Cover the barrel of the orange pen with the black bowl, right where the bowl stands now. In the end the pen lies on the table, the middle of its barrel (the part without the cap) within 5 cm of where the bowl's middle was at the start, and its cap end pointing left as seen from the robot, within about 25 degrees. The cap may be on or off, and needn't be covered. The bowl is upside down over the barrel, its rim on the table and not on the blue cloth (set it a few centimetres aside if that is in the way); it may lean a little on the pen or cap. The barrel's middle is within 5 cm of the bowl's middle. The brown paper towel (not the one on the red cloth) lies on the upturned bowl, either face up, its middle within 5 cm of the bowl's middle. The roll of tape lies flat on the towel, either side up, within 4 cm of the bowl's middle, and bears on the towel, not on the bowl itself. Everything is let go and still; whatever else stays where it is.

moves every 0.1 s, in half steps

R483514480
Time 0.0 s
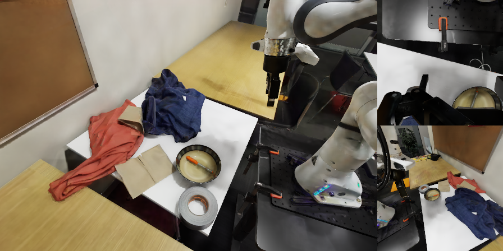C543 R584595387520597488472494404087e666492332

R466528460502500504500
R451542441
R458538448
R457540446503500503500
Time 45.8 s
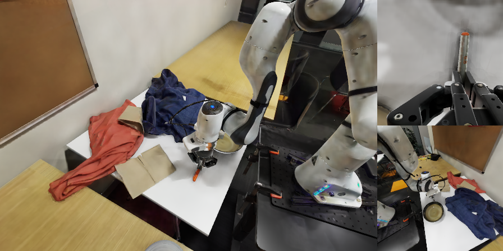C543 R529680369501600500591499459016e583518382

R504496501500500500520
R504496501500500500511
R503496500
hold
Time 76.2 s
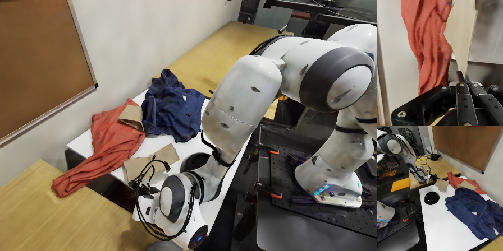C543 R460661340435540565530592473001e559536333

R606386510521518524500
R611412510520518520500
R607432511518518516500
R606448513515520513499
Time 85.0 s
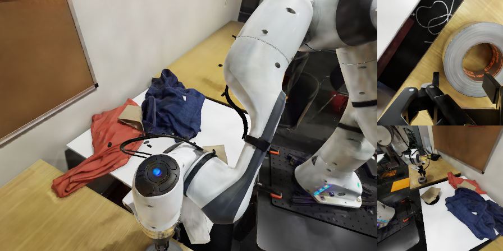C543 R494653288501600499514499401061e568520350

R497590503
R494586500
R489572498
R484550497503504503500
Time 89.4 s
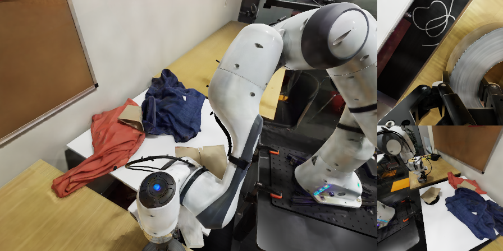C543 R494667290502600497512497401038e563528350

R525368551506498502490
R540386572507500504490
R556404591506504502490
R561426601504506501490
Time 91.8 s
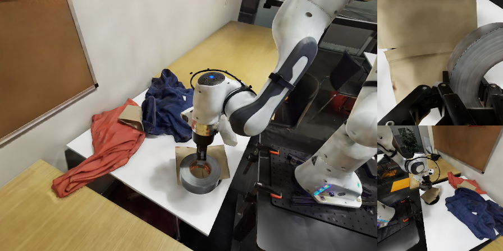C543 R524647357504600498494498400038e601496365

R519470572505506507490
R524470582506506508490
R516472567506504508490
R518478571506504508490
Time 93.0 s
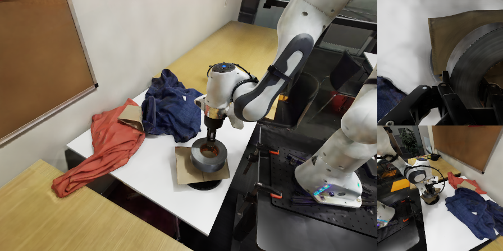C543 R536651380503600498488498401038e605496369

R479516506505502507490
R476514506505502507490
R475512507505502507490
R474510509505502507490
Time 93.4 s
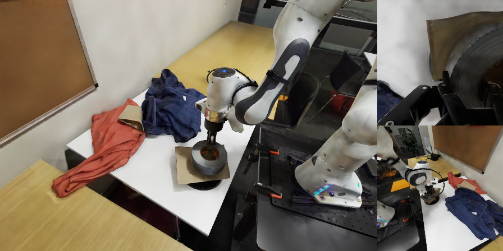C543 R536654379503600498489498401038e603498371

R474510509505502507490
R472510510505502507490
R474506509503502505490
R474500509505502504490
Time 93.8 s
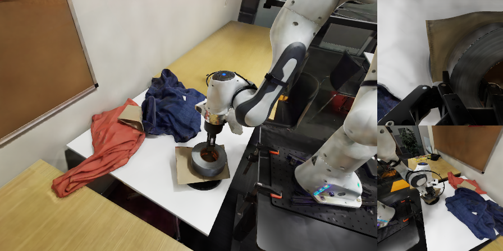C543 R536657379503600498489498401038e602499373

R472494510506502505490
R472492510506502505490
R472490510506502505490
R475490510505504507490
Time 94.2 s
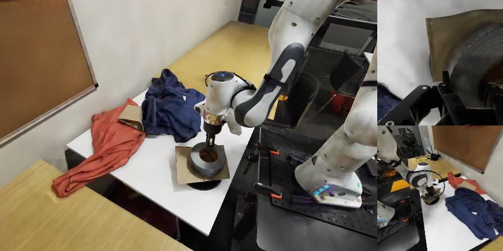C543 R535657379502600498488499401038e601500373

R479490508503502505490
R488494505
R495496503
hold
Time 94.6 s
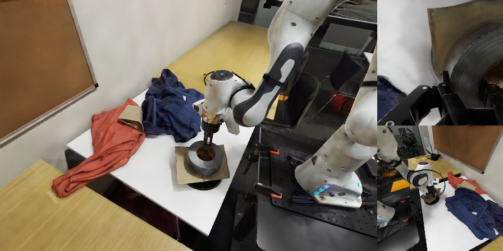C543 R533656380500600499488500401038e601500373

hold
hold
R503498500500500500522
R503498500500500500522
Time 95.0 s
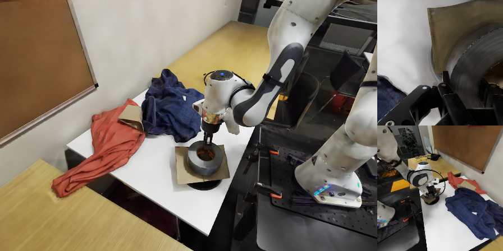C543 R532656380500600500488500401041e601500373

R503498500500500500522
R504500501501500498515
R506500500501500498505
R507502498
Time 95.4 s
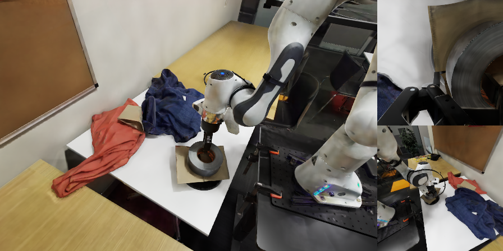C543 R532656380499600500488500401060e601499373

R507502498
R507502498
R507502498
R506502500
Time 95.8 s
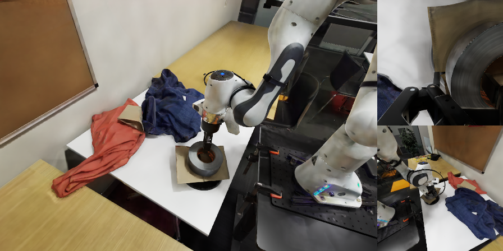C543 R532656380500600500488500401060e601499372

R506500500
hold
R502462501
R500426500
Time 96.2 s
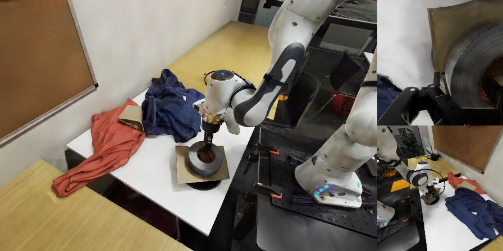C543 R532655380500600500487500401060e602498371

R503392500
R507372504
R514366505
R517368505
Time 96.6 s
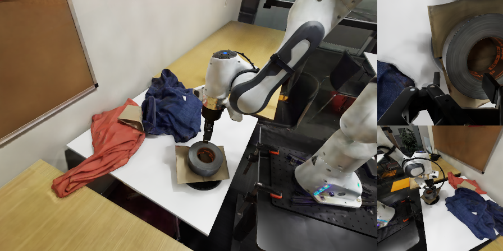C543 R531638380499600499485499401060e610491359

R517406502503494497500
R516444500
R513478498
R508498497496496499500
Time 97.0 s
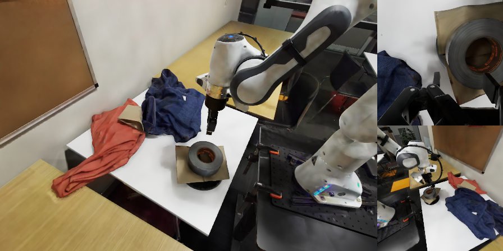C543 R533628381501600503486503401060e616487346

R504504495493496499500
R498504496493496502500
R495502496494496500500
R495502496
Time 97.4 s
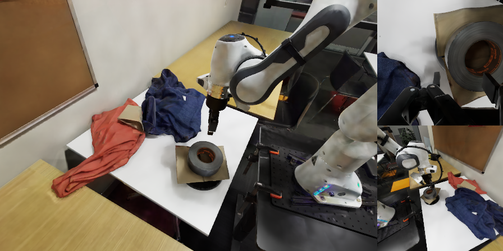C543 R533628381501600501487501401060e616487346

R494502495
R493500496
R494500498
R494500500
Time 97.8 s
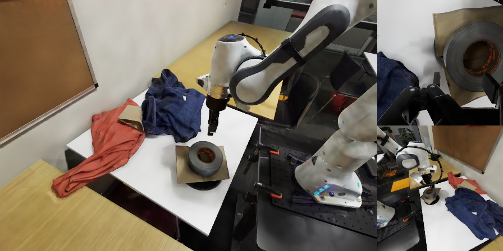C543 R533628380501600501488501401060e616487346

R494500500
R496500502
hold
hold
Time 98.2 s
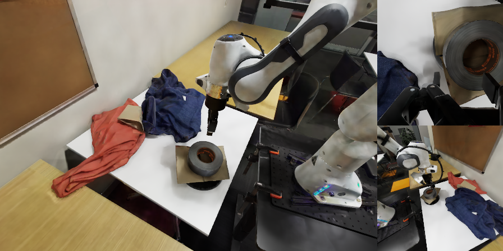C543 R533628380501600500488500401060e616487346

hold
hold
hold
hold
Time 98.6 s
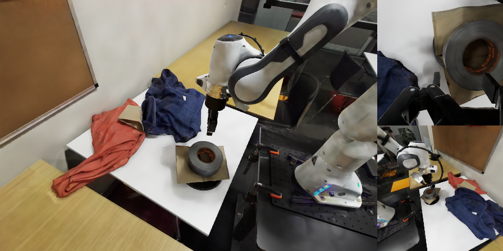C543 R532628380501600500488500401060e616487347

hold
hold
hold
hold
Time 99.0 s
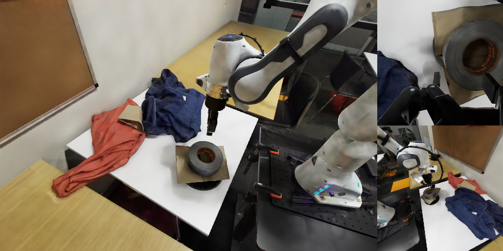C543 R532628380501600500488500401060e616487347

hold
hold
hold
hold
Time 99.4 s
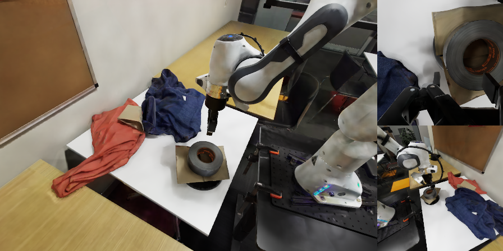C543 R533628380501600500488500401060e616487347

done
